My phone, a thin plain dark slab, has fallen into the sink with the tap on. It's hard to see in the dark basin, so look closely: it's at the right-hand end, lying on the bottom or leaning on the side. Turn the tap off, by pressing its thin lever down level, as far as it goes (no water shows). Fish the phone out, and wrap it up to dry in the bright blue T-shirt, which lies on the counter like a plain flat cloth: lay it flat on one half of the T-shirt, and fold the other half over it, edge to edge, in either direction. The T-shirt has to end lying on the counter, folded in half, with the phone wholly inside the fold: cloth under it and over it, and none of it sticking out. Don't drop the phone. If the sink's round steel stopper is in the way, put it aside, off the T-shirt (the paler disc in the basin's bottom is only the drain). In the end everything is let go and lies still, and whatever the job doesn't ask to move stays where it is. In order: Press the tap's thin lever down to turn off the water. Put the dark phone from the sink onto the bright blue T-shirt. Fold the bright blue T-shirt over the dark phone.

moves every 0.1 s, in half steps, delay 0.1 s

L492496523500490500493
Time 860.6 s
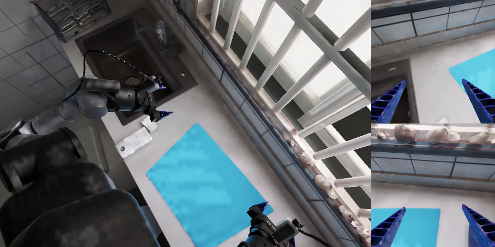C571 R580700238562559552565499424104e496695174 L488700339578557524529501404104e379674292

L483492546499482502493
L470484582497470501482
L458478610497458501485
L454476621499452502477
L456474622499452502483
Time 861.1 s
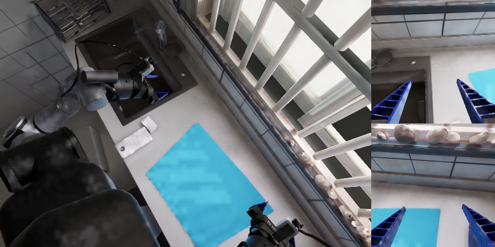C571 R580700238562559552565499424104e496695174 L480697358569559542553499415080e382675296

L455474624499454502476
L453472623497454501483
L453474623497452501476
L453474623497452501483
L455476619496452502476
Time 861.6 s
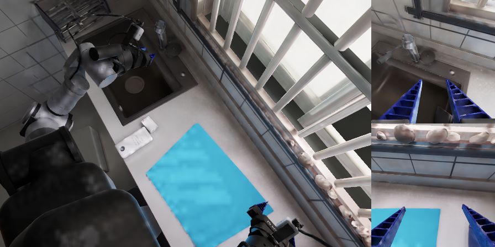C571 R580700238562559552565499424104e496695174 L467690390543561567585499447042e393674310

L454478621496452502484
L457480620496454502478
L456482618496454502485
L465516590497464501485
L474552566497474501493
